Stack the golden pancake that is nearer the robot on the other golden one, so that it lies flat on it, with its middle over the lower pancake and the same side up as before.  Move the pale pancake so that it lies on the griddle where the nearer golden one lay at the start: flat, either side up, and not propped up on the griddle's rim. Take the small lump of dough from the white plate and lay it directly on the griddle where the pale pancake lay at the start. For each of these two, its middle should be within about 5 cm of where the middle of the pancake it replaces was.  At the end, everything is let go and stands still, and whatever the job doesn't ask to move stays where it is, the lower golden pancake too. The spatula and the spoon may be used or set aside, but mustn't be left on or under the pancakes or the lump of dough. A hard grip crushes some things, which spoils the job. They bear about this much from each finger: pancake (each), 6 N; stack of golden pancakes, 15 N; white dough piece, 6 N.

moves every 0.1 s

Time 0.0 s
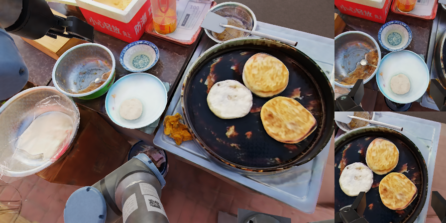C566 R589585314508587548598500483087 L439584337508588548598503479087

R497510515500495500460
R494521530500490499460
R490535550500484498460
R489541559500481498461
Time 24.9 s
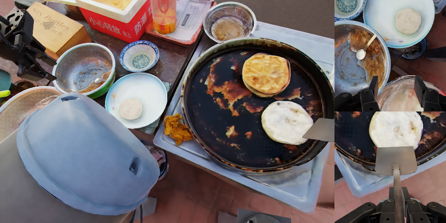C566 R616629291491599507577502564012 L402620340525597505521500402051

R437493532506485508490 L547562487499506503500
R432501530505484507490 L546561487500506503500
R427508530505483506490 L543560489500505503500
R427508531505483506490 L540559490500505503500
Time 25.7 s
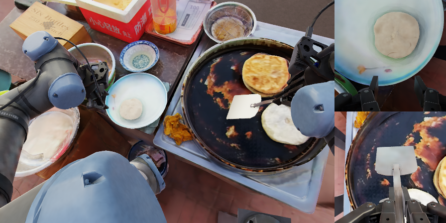C566 R562631316468594510540503591012 L428664334513599501511500401051

R426510536502483507490 L507525501499500504500
R426510537502483507490 L504511500
R427509539502484507490
R427509539501484507490
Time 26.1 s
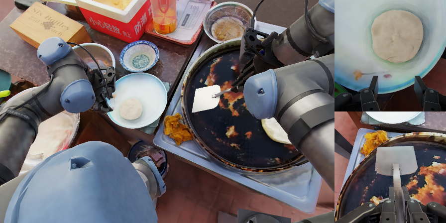C566 R535635329458591505520504598012 L430668334511599501511499401051

R427509539501484507490
R427510539501484506490
R428511539500484506490
R428511539500485506490
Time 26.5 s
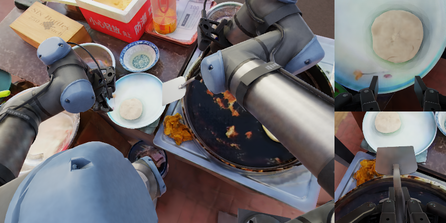C566 R509638344451587496499504600012 L430668334511599501511500401051

R444525528499489507490
R460537517499493507490
R480546505499497507490
R488544501500499506490
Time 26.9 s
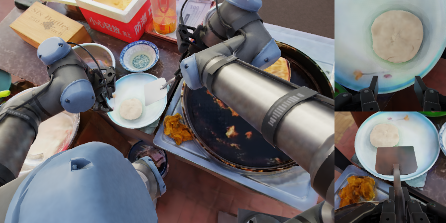C566 R495649350445583491491504599012 L430668334511599501511500401051

R496528499500500503490
R499513500
hold
hold
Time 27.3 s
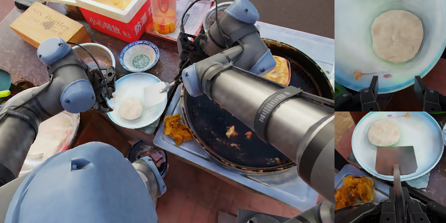C566 R494656349442581491491504599012 L430668334511599501511500401051

hold
R492502499501500493490 L503515500500500502500
R485502498501500485490 L506530499500500504500
R479502497502500483490 L506534499500500503500
R481500499502500487490 L503527500
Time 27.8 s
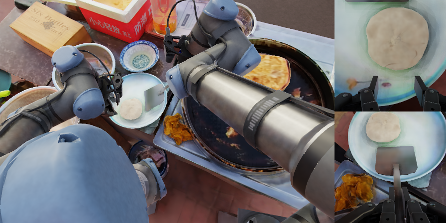C566 R489657349456589492491504600012 L431677334507600501511500401051

R484500501501500494490 L500514500
R486499502 L500507500
R490501495
R491501487
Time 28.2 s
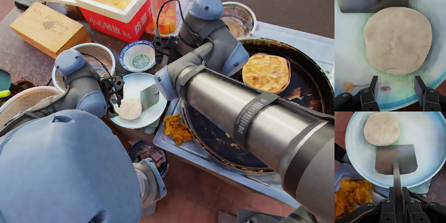C566 R484657348459591493491504600012 L431680334507600501511500401051

R495500480
R496499477
R497497476
R497495476
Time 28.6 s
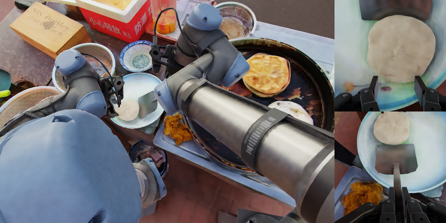C566 R483657340459591493491504600012 L431680334507600501511500401051

R497494477
R498495477500500501490
R503506489499500508490
R509516500498500515490
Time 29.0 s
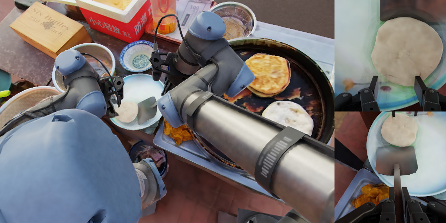C566 R483657334455589492491504600012 L431680334507600501511500401051

R512524509498500519490
R511525508498500518490
R507525508498500518490
R505526508498500517490
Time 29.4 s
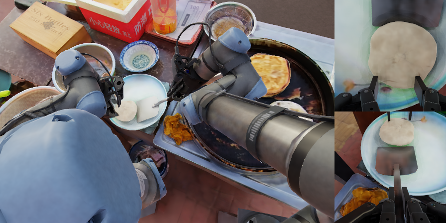C566 R487665338435576491490504599012 L431680334507600501511500401051

R491520507498500513490
R478514506499500509490
R468504502499500505490
R467498498
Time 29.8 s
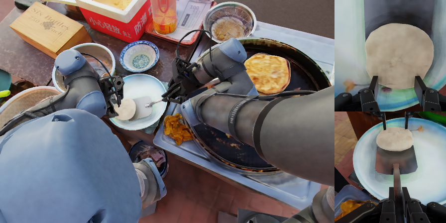C566 R479670339427568490490504599012 L431680334507600501511500401051

R485495498499500505490 L492487499
R503496500499500508490 L484474498500500498500
R519493502498500514490 L476451498501500497500
R521489501498500516490 L475439498501500496500
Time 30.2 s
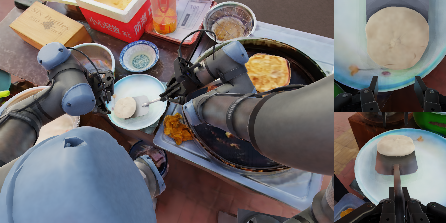C566 R480667339420559489489505599012 L426669333510599501511500401051

R521483502498500515490 L477438499501500496500
R519480502499500511490 L481447499500500497500
R511486501500500506490 L489470499
R505492501 L495487500
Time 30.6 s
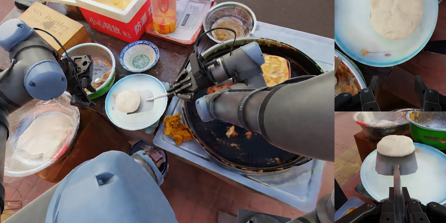C566 R486662340413548488489504599012 L420652333514599501511499401051

hold
hold
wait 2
R509500498499501503490
R518501497499502507490
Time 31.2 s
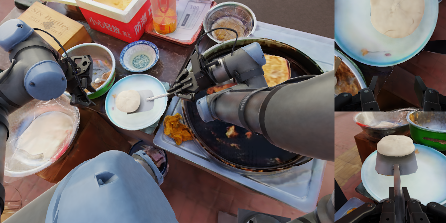C566 R488662340412546489489504599012 L420652333514599501511499401051

R526501496499504507490
R528501495500505505490
R537500493500507502490
R545498491500509501490
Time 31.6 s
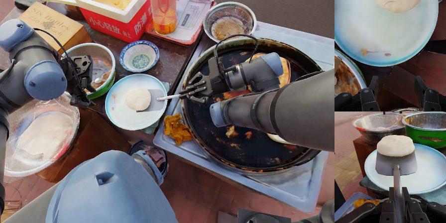C566 R499662338409541495496505600012 L420652333513599501511499401051

R552497489500510500490
R554497489500511499490
R556497489501511499490
R556497488500512499490
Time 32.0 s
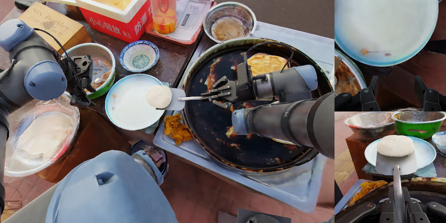C566 R519661334409541508510504599012 L420652333513599501511499401051

R556498488500511499490
R556498488500511499490
R556499489500511498490
R556499489500512498490
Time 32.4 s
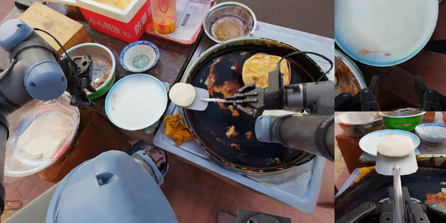C566 R540661329412543520525504597012 L420652333513599501511500401051

R556500489499512497490
R557500489499511496490
R556501491498510495490
R555502492498510494490
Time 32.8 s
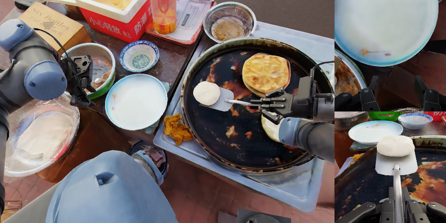C566 R560661325418548531538505592012 L420652333513599501511500401051

R548504496498508492490
R542506498498505490490
R534508503497502487490
R530510505496501486490
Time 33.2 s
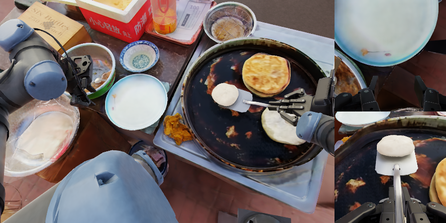C566 R575664325427559534544503590012 L420652333513599501511500401051

R517508506494500483490
R506505505493499482490
R501492503492499481490
R503483500492500482490
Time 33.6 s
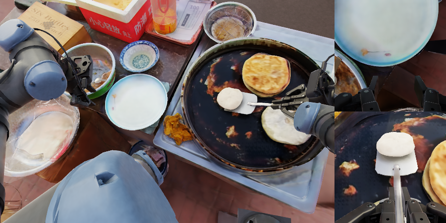C566 R578664326442577527544501590012 L420652333513599501511500401051

R517484493495500489490
R528493487498500496490
R535492484
R530485486
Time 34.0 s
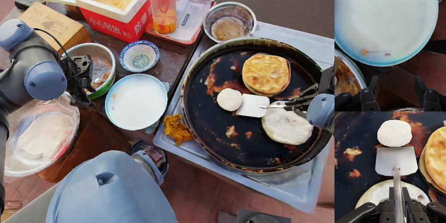C566 R587660322447581525544501590012 L420652333513599501511500401051

R520475491
R512470495
R504478499
R502490500
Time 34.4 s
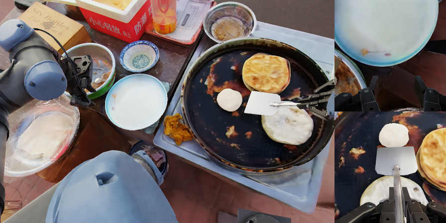C566 R592652320447581525544501590012 L420652333513599501511500401051

hold
hold
R497488514499501500490
R492476528498501500490
R486469552498501501490
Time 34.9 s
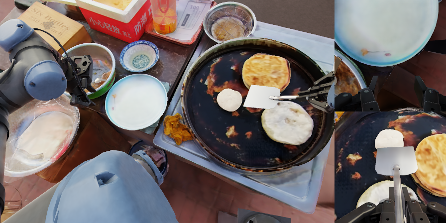C566 R590646326447581525545502589012 L420652333513599501511500401051

R482473564
R479484576
R478493578502499501490
R478500580503499501490
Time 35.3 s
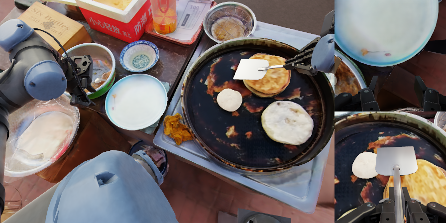C566 R583641350446581525545502589012 L420652333513599501511500401051

R478500580503498501490
R478500580503499500490
R478500580503498500490
R478500579503499500490
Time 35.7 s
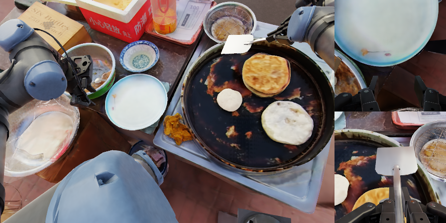C566 R575640383445579527543498590012 L420652333513599501511500401051

R478500580502498500490
R479500579502499500490
R479500579503499500490
R480503573503499501490
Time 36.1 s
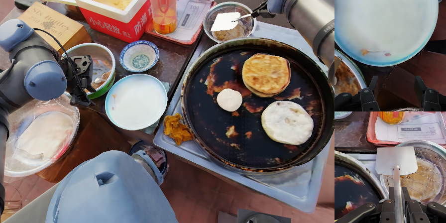C566 R567640412445578529541495591012 L420652333513599501511500401051

R480506568
R484515549501499501490
R487522534501500501490
R491530519501500502490
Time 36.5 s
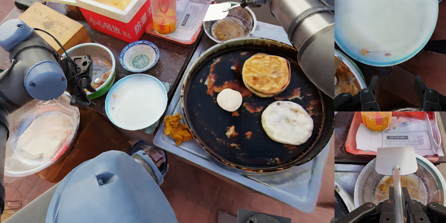C566 R562644428443577530540494591012 L420652333513599501511500401051

R491531517
R497535508501501502490
R503538503
R508542498501503501490
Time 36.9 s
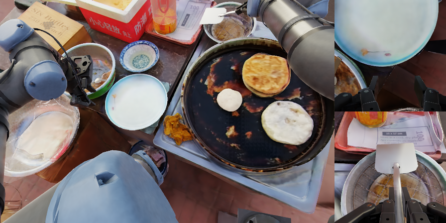C566 R560656432442575532541493591012 L420652333513599501511500401051

R509546497500503500490
R506538497500504500490
R503529498
R501515499
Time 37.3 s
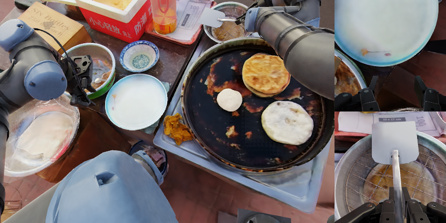C566 R562669431443574535545493589012 L420652333513599501511500401051

R500509499
R500503499
R501503500
R501503500
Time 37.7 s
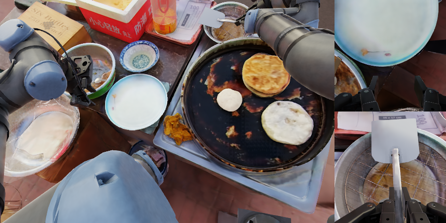C566 R562670431443574535545493589012 L420652333513599501511500401051

R500503500
hold
hold
hold
R500500500500500500528
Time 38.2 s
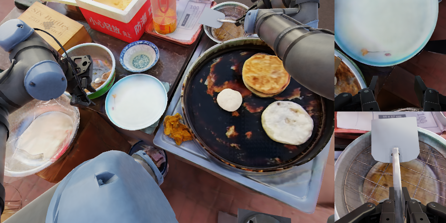C566 R563671431443575535545493589012 L420652333513599501511500401051

R500500500500500500528
R500500500500500500528
R500499500500500500516
R504484498
